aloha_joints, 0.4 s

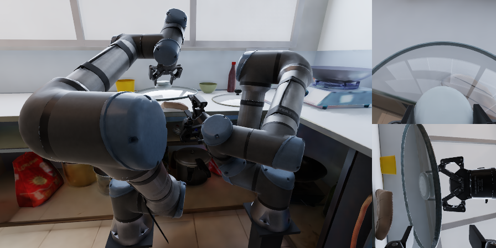R joints 52 -78 -125 -194 38 122, 151 45 755, 88 31 37, -33 -15 93, 70. L joints -105 -55 -105 -75 110 -26, 330 143 810, 61 18 -77, 29 -96 0, 73. Camera -554 122 935, 93 -9 -35, -10 -100 0
[-1.833, -0.963, -1.829, -1.306, 1.919, -0.450, 0.84, 0.909, -1.355, -2.186, -3.378, 0.670, 2.125, 0.80]

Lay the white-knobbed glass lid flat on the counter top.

[-1.724, -0.984, -1.831, -1.267, 1.882, -0.396, 0.38, 0.900, -1.314, -2.216, -3.266, 0.679, 2.061, 0.80]
